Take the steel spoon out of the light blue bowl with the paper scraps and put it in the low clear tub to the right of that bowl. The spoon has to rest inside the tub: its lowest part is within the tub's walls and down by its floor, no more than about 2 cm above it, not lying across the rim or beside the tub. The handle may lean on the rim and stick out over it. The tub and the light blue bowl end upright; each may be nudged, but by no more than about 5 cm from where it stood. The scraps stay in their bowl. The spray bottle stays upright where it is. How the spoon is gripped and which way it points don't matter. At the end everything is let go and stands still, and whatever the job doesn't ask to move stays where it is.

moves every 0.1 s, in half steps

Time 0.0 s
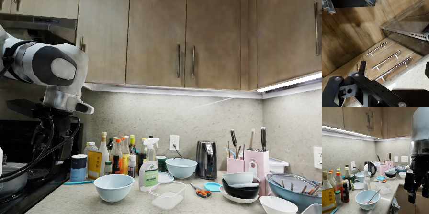C495 R419540370482598501412484545088e423438255

R508502517498510499460
R516506536497520501460
R536512574494542499460
R550516609491560499462
R561522634488572500471
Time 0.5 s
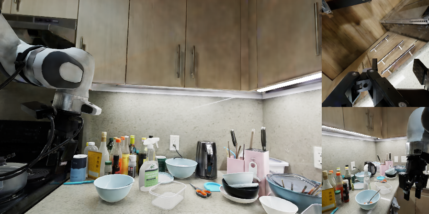C495 R423541378483598504423484562053e423436264

R565528650486578501480
R568532657484580499490
R567534661486582501500
R565534662486582501500
R565534662486582503500
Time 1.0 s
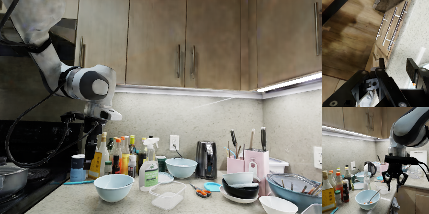C495 R436545404485599505464490593038e429432292

R565534662486582503500
R565534665488582504500
R565534665489584503500
R565536665491584504500
R563534654491578504500
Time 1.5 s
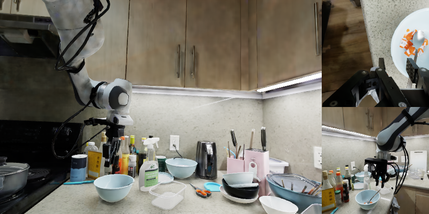C495 R448550430487599506515496599038e440438316

R561534645492574505500
R548528617492558505500
R536522590492546502500
R520514555492528502500
R510504530493516500500
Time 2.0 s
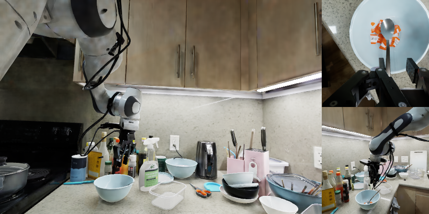C495 R456555448486599509545498589038e447447331

R503500511494508499500
R501496503494504499500
hold
R502498497
R504500498
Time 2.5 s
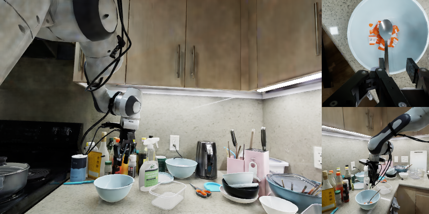C495 R456554449487599507547500588038e447448333

hold
hold
hold
hold
hold
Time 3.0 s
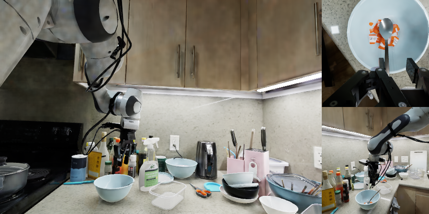C495 R456555449487599506548501588038e448449334

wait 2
R500518500
R499536502
R498570503503502499500
R496598507503504499500
R494614510
R492618509
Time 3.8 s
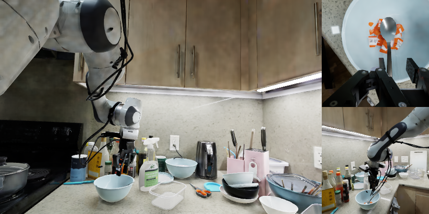C495 R455568450487599505548502587038e449452338

R492602509
R494586510
R495564509
R498548508506502499500
R498534508506502499500
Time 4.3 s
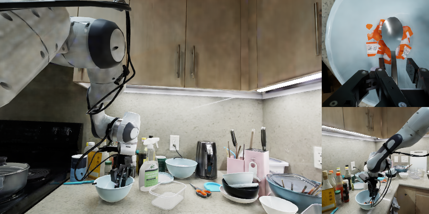C495 R454583450487599505549502587038e450459344

R500526507506502499500
R500516507
R501510506
R501504506
R503502507
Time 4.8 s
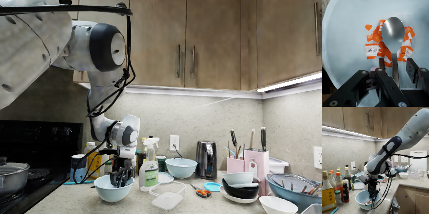C495 R453585450487599505549502587038e450460346

R503502507
R501502506
hold
hold
R500502496
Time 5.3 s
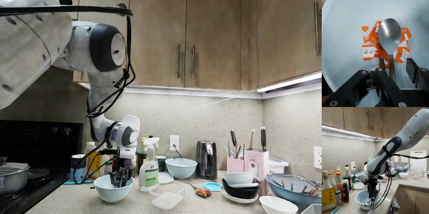C495 R453586452487599507549500587038e450460346

R500500496
R500498496
R500498496
R499496497
R499496497
R501496498
R501496498
R501496498500500500462
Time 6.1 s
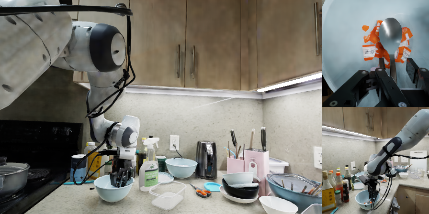C495 R453586451487599507549500587036e450460346

R501496498500500500462
R501496498500500500466
R499496497500500500475
R499498497500500500484
R499500497500500500491
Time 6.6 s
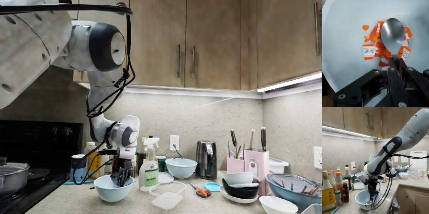C495 R454586451487599507549500587009e450460345

R499500497500500500492
R500500500500500500492
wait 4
R504478500501508498492
R510454499501516498492
R529412495507534500492
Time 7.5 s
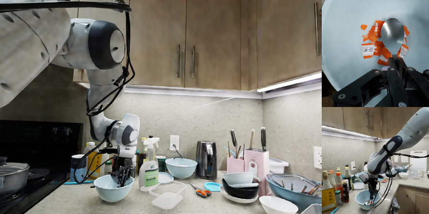C495 R455583452488599509554499584009e449458344

R545378488513550501492
R572368479519564507492
R592370470523572509492
R619404463518578509492
R640436464513580506492
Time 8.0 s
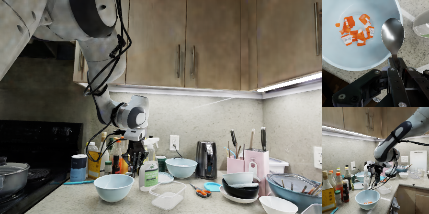C495 R473561450494597524583491555009e448447332

R652480471507578500492
R654510482500576496492
R644536495500570493492
R634548507499564490492
R602548521502550492492
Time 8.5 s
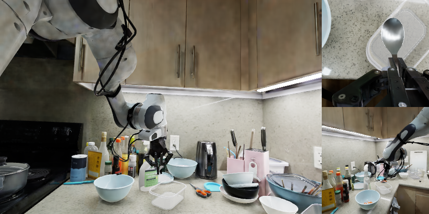C495 R501561443510596525599487512009e450447331

R578544529503538495492
R546532533504522498492
R525520532504510498492e499528537
R510512530e495520527
R502508527
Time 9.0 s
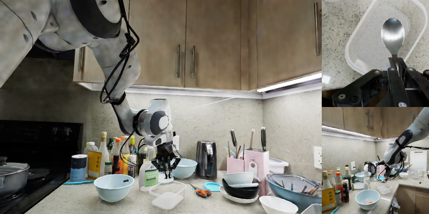C495 R509564443515596524599485499009e451450335

R498508527
R499510525
R502510520
R503510514
R504506509
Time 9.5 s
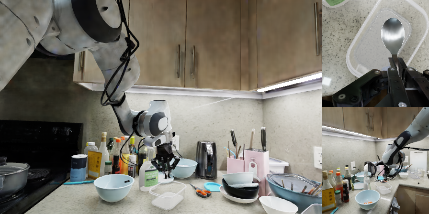C495 R509566446515596525599485498009e450452337

R502502504
hold
R499496497
R498496496
R498496496
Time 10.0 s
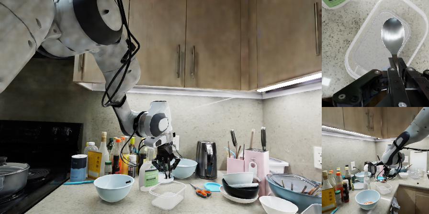C495 R509566447515596525599485499009e451452338

R496498495
R496498495
R498498496
R498498496
R498498496
R497514493
R498532492
R499562490
R501588494500498500492
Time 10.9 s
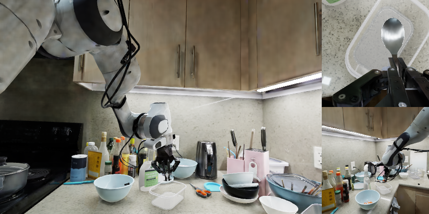C495 R509569446514596525599486499009e451453339

R504596498
R503594502e502544546
R503576507e499540539
R503560507
R504542509
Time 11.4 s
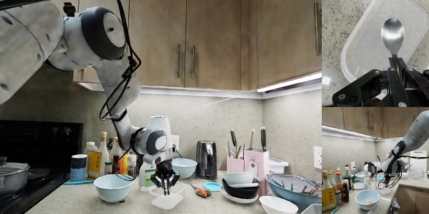C495 R508583444513596524599486500009e451459344

R505534510
R508522510
R508516510
R507510511
R507508511
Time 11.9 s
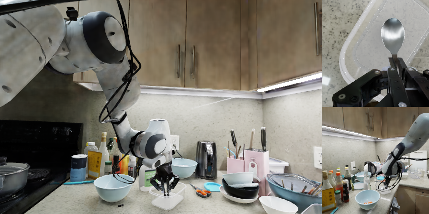C495 R508586444514596524599486500009e451460345

R507508511
R505510510
R506510509
R505508508
R502504504
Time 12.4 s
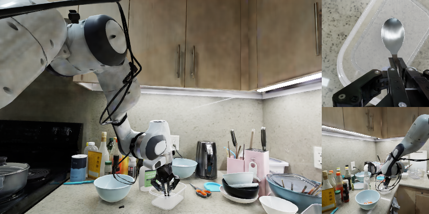C495 R509587446514596525599485500009e451461346

hold
hold
hold
hold
hold
R499498497499500502531
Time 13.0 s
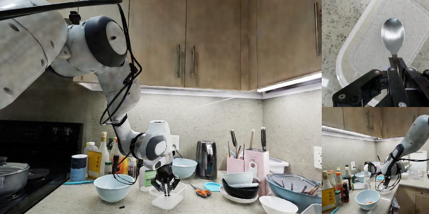C495 R509587446514596525599485500010e452461346

R499498497499500502531
R499498497499500502529
R499500497499500502520
R498500496499500502511
hold
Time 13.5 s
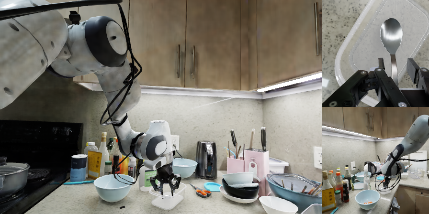C495 R510587446514596525599485499040e452461346

R497500498
R497500498
R497500498
R496500500
R496498500
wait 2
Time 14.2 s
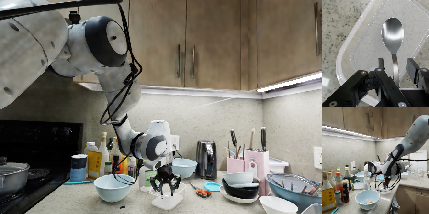C495 R509587446514596525599486500040e452461346

R496478495
R495460490
R489418479
R485380467
R482362456
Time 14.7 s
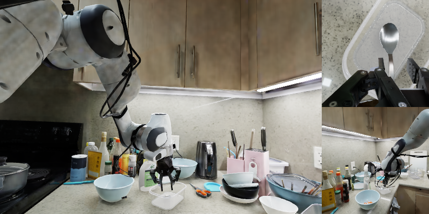C495 R509576446512596526599487500040e450456342

R480356448
R481386451e458432427
R483418455e462450444
R487460464498504496500
R491488476
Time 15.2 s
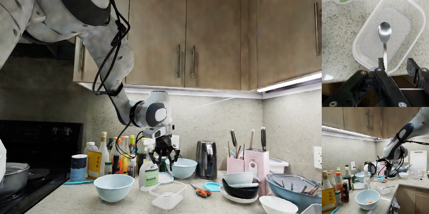C495 R506557441512596526599487501040e446446331

R494504482
R499508486
R502506489
R502504492
R501502494
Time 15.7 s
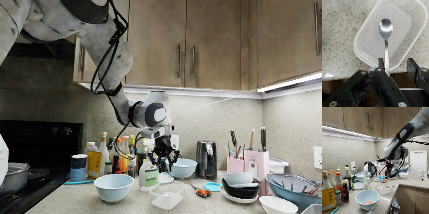C495 R506557439512596525599487500040e445446331

hold
hold
R502498501
R502496501
hold
